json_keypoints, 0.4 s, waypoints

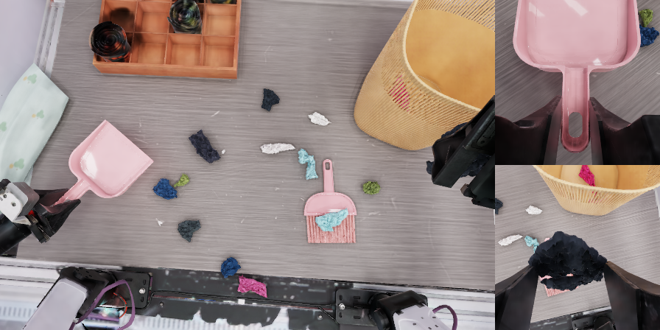R 266 -260 386, 74 -12 -66, -17 -99 -1, 64. L 187 361 112, 72 -52 -46, -59 -81 0, 25. Camera 161 -1 751, 18 1 -98, 7 -100 0
{"right": {"points": [176.5, -245.7, 464.7, 272.6, -218.2, 386.1, 258.7, -301.1, 385.1]}, "left": {"points": [101.1, 423.3, 167.7, 173.8, 342.5, 112.2, 200.4, 379.0, 112.2]}}

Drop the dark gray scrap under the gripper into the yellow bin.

{"right": {"points": [237.6, -290.4, 475.5, 336.7, -261.9, 403.1, 329.0, -338.4, 403.3]}, "left": {"points": [101.0, 423.2, 167.7, 181.2, 352.6, 112.2, 193.0, 368.8, 112.2]}}
